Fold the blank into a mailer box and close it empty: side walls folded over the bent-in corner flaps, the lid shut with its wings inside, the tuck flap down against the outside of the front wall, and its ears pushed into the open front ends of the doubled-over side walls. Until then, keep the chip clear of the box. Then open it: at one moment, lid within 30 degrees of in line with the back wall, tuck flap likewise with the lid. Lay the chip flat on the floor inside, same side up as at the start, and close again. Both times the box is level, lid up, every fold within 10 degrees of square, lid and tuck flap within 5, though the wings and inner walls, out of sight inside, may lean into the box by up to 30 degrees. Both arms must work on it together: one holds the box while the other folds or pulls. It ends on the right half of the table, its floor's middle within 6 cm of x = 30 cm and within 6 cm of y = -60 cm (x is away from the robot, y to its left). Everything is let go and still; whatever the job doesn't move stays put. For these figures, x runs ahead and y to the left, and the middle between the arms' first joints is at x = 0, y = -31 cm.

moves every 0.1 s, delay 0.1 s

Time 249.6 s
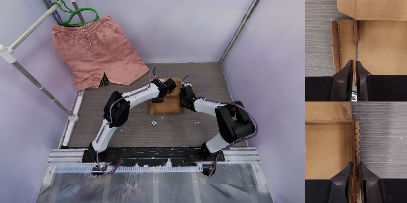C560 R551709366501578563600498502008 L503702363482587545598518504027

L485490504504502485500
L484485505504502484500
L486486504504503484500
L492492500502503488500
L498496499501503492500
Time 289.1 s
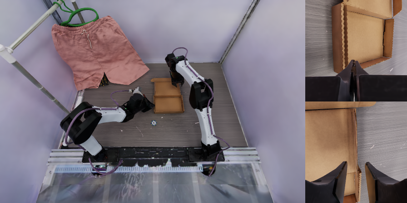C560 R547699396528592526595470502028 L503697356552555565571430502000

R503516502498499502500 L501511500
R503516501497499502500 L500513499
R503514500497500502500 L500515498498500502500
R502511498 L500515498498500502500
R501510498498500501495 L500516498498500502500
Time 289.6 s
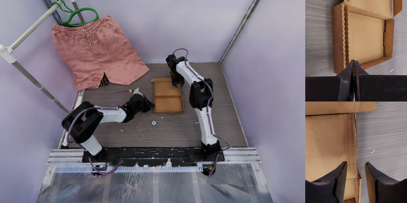C560 R548701397528593525596471502028 L503698357552554566571430502000

R501508498498500501495 L500517498498500502500
R500508498498500501490 L500516498498500503500
R501508498498500501490 L500513498498500502500
R501508498498500501490 L500511499
R501506498498500501492 L500509499
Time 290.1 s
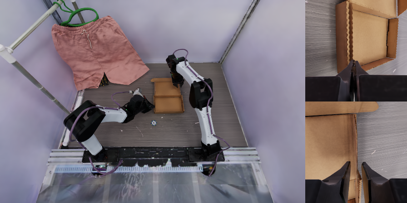C560 R548702397527593525596471502013 L503700356552555565571430502000

R501504499499500501493 L500510499
R500501500500499500495 L500511498498500502500
R500499500500499500495 L499509499498500502500
R499498500 L499505499
R499497500
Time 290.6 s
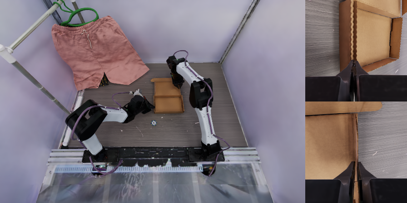C560 R549704396527593523596472503001 L502702356551557565572431504000

R499497500
R499497500
R499497500501500500505
R500497500
R499497500
R499498500
R500498501
R500498501
R500498501
R500498500
R500498501
R501498501
R500497500
R500497500
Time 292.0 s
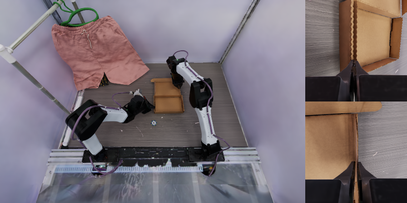C560 R549704396527593524596472503001 L502702356551557565572431504000

R500497500
R501497500
R501497500
R500497500
R500497500
R500497500
R501497500
R501497500
R501497500
R500497500
R500497500
R500498500
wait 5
R499497505505500500500 L500501500
R498495510511500501500 L500502500
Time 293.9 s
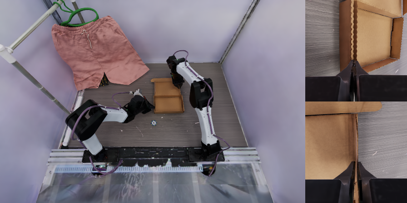C560 R549704396527593524596472503001 L502702356551557564572431504000

R498491510515501501500 L500502500
R498488512519501501500 L500502500
R497486513521500501500 L500502500
R496487514523500500500 L500502500
R496487514525500500500 L500502500
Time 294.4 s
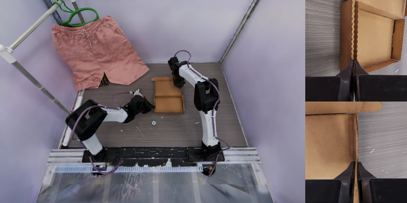C560 R550700395526589538596473497001 L502702356551557564572431504000

R495486514526500500500 L500502500
R495485513527500500500 L500502500
R494483513528500500500 L500502500
R494482512529500500500 L500502500
R494481511530500500500 L500502500
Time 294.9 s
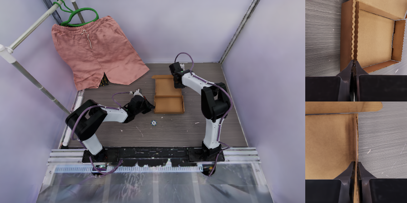C560 R550696392526576559596475490001 L502702356551557564572431504000

R494480510531500501500 L500502500
R493479509531500501500
R493479508531500501500
R493479507531500501500
R493479506531500502500
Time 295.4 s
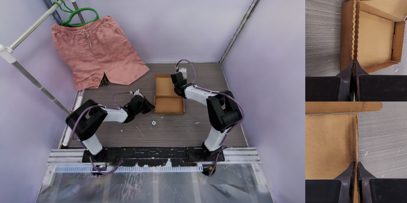C560 R551693389527556578596478483001 L503702356552557564572430503000

R493478504531500502500
R493478503530500502500 L499502500
R493478502529500502500 L499502500
R494479501528500502500 L499502500
R494480500526499503500 L498502500
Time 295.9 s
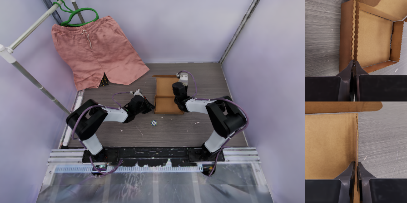C560 R551691385527533591596484478001 L503702356552556564572430503000

R494482500524499503500 L498502500
R494485500522499503500 L498502500
R495487503518500502500 L498502500
R496493503513500502500 L498502500
R496496503510500502500 L498502500
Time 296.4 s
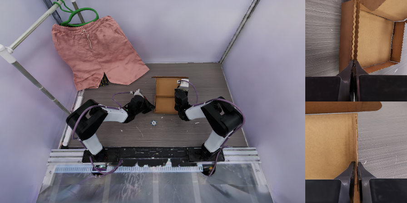C560 R550688383525516596597488477001 L503702356552556564571430503000

R496500502508500501500 L498502499
R496505501506500501500 L499502499
R496507500505500500500 L498502499
R496506500504500500500 L498502499
R496506501503499500500 L498502499
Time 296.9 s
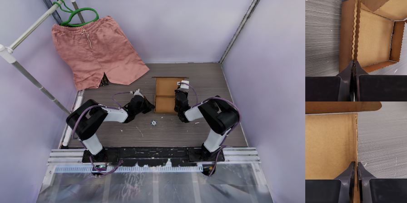C560 R551688383526512596596489475001 L503702356552556565571430503000

R496505501 L499502498
R496505501 L499502498
R496505502 L499502498
R495505502 L499502499
R496505502 L499502499
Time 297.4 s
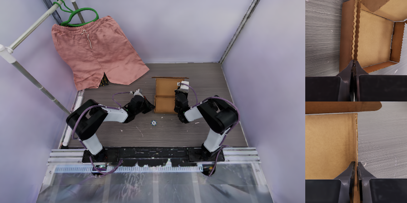C560 R551689383526511596596489475001 L503702357551556565572430503000

R496502501 L500501498
R496500501 L500501498
R496499500 L500501498
R497500500
R497501500 L501501498
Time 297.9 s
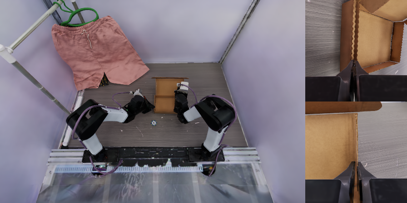C560 R550689383526509596596489475001 L503702357551556565572430503000

R497501500 L501500498
R498501500
hold
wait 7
R499501500500500500521
R499501500500500500521
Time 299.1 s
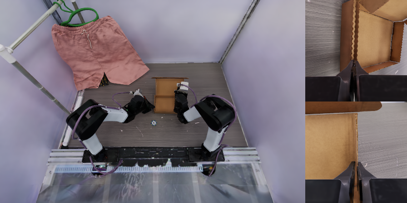C560 R550689383526509596596490475005 L503702357551556565572430503000

R500501500500500500516
R504501501
R506501501
R506501501
R505501500
R504501500
R505501500
R503500493499502499500
R502499486
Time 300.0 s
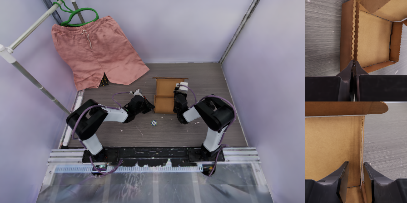C560 R549689383524509597597491477022 L503702357551556565572430503000

R498503479497500497500
R494503475496499496500
R494491481493494493514
R498482487490490489514
R504477492488487486510
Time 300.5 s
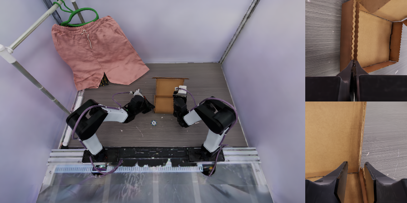C560 R548690376521514597597484481035 L503702357551556565572430503000

R504480493485484484500
R505489492481483481500
R503493492479482479500
R500488494480481480500
R499483495482481481500
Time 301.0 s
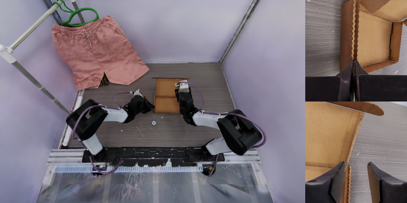C560 R551682374508527596594466502035 L503702357551556565572430503000

R500481494482481482500
R501481493482481482500
R501483495482480482500
R500486496482480481500
R500489496481479481500
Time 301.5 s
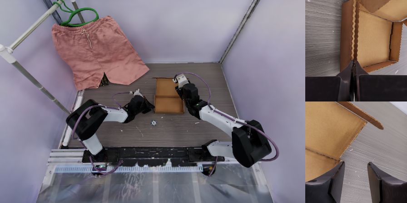C560 R552675375497544590583451527035 L503702357551556565572430503000

R500489496481479481500
R501489498481480482500
R501491498482481482500
R501492497482481482500
R502490496482481483500
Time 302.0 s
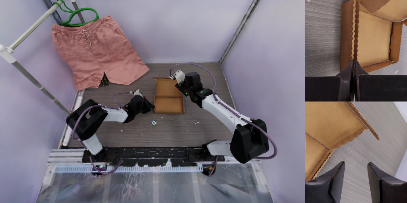C560 R553671377490562578564444553035 L503702357551556565572430503000

R503487497482482483500
R504486497483482484500
R504486497483482484500
R505487496483482484500
R504491499483483484500
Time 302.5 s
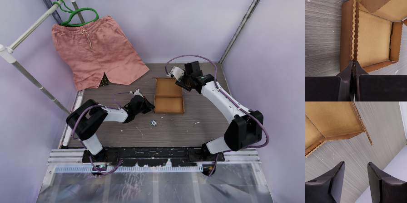C560 R554665380489576564541445573035 L503702357551556565572430503000

R503495502484483484500
R503499502483483484500
R503500502483483484500
R504499502483484485500
R504498502483484485500
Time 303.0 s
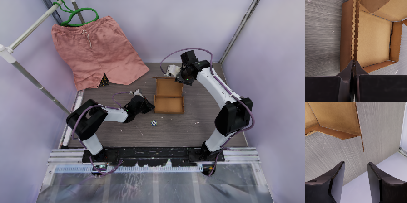C560 R553665386494587548517453587035 L503702357551556565572430503000

R504497500485486487500
R505497498488489489500
R506496496490491491500
R505494496492493492500
R504493497494494493500
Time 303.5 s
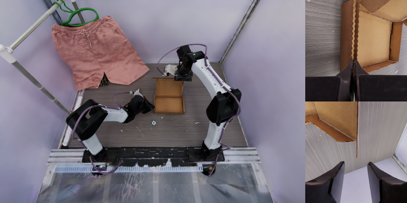C560 R552666390498593537501463593035 L503702357551556565572430503000

R503493498496497496500
R503493498498499498500
R502492497
R502492496
R502492496
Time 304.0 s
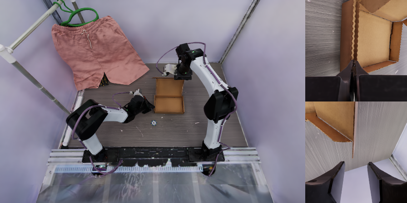C560 R552666391499593536498464593035 L503702357551556565572430503000

R503493496
R503493496
R502493496
R502494496
R502496496
R502499497
R502500498
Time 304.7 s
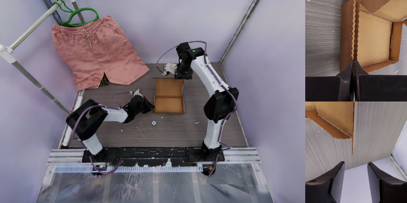C560 R553664390499594535498465594035 L503702357551556565572430503000

hold
hold
hold
R501506503501504501495
R502512504501507502495
R503517504501508502492
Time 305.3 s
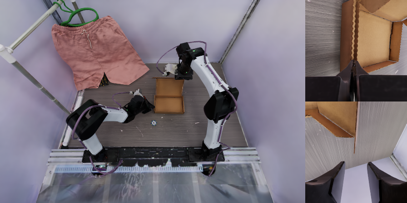C560 R553664390500594535498465594031 L503702357551556565572430503000

R504522504500508502492
R504523502499507501492
R502518502500506501500
R501516503500504501500
R500517503500503501500
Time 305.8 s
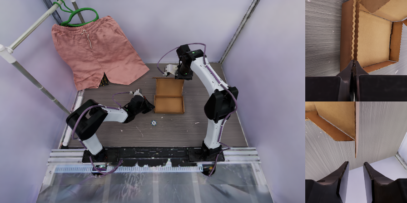C560 R554668390501594535504465594022 L503702357551556565572430503000

R500516503
R500517502
R500518503
R501517501498502500500
R501515501
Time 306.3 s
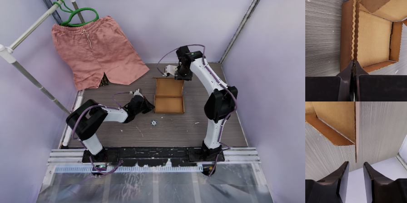C560 R554670391501594535504465594022 L503702357551556565572430503000

R501512500499502500495
R500510500499502501495
R500509500499502501492
R500509500499502501492
R500509500499502501493
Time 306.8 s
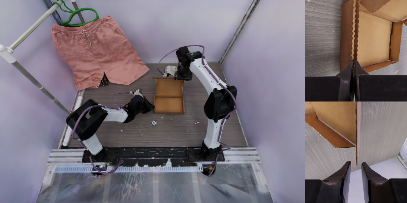C560 R555671391502594534504466594012 L503702357551556565572430503000

R500509500499502501495
R500508499
R499505500
R499502500
hold
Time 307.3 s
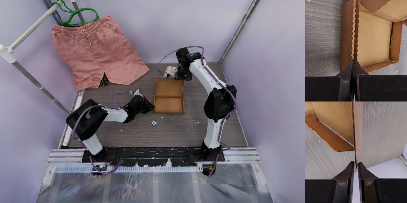C560 R555674391502594533506466594005 L503702357551556565572430503000

hold
hold
hold
R500499500500499500495
R500500500500499500495
hold
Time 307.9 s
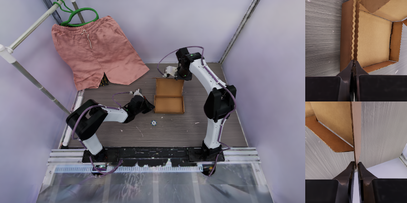C560 R555673392502594535507465594002 L503702357551556565572430503000

R499500497
R500500497
R500500497
R500500497499500500506
R500500497
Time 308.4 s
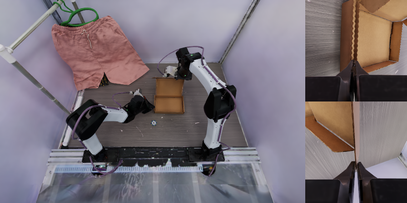C560 R555673392502594535506465594002 L503702357551556565572430503000

R499500497
R500501497
R500501497
R500501497
R500500497
R500501497
R500501497
R500500498
R499500498
R499500498
hold
R500501498500507502500
R500501497500513505500
R500501496500519507500
R500501497500522508500
R499501497499525509500
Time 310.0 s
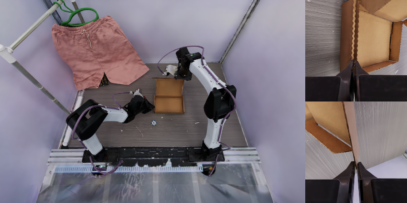C560 R555673391502593535518465592003 L503702357551556565572430503000

R499501497499526510500
R498502498499528511500
R498503501499529511500
R498504503499530511506
R498504503500530512500
